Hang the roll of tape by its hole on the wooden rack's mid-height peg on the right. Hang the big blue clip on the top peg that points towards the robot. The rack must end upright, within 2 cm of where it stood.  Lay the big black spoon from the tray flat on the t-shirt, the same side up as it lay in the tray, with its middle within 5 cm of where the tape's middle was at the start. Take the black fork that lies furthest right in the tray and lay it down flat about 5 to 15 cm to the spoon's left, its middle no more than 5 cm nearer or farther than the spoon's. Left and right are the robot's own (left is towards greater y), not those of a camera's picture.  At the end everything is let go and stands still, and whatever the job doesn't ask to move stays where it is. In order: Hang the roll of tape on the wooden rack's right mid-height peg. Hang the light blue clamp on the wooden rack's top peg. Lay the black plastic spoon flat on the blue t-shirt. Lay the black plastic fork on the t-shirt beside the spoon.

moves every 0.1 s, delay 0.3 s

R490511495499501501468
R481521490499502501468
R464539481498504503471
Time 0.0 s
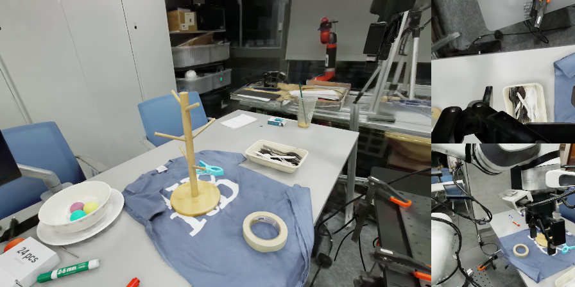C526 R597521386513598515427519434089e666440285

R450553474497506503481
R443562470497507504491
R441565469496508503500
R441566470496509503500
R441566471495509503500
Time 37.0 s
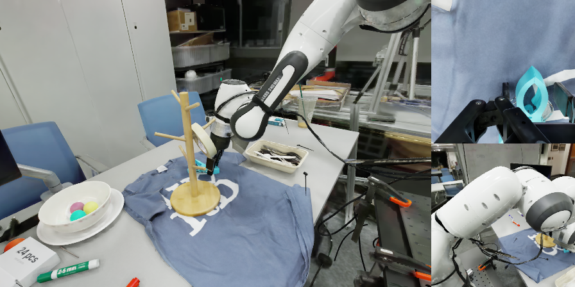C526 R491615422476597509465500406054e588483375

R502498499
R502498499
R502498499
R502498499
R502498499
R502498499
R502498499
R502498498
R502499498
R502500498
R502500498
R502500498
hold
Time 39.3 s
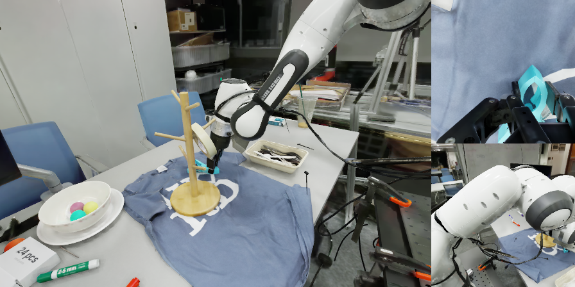C526 R491615422476597509466500406034e589482374

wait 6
R502493501
R505485502
R509472503
R513460501
R514456498
R515457495
R513467492
R511476490
R508486489497500499490
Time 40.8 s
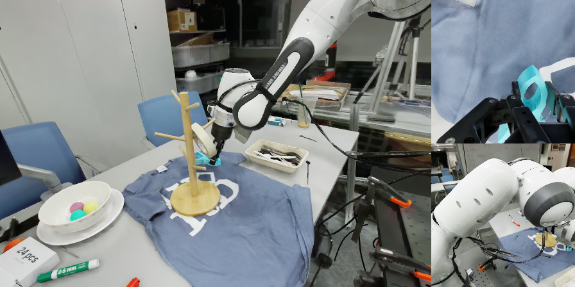C526 R494604426475596511465502406034e592476374

R505493489497500500490
R502496490497500500490
R501497491497500500490
R500496492
R499495493
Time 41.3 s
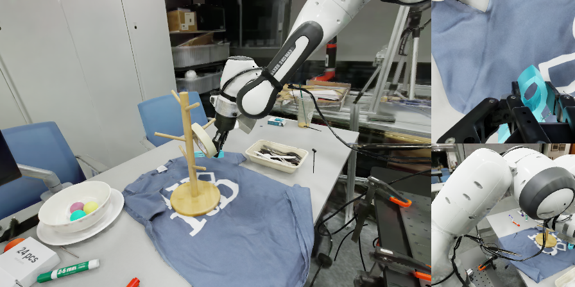C526 R496599425476596511466502406034e595470373

R500495494
R501496497
R501498498
hold
hold
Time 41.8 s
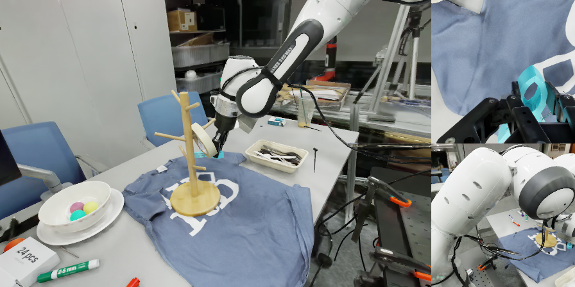C526 R496598423476597509466500406034e596470373

hold
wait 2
R514497501502497498490
R528494501505493496490
R548486497511486492490
R563478494516480488490
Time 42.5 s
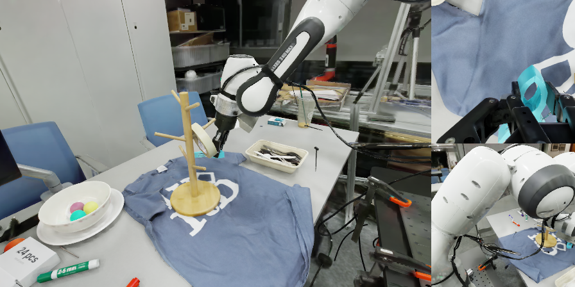C526 R497598423476597509466500406034e597468372

R562471488520476486490
R557465482521474486490
R545463476521473486490
R535462472521472486490
R526462470521472486490
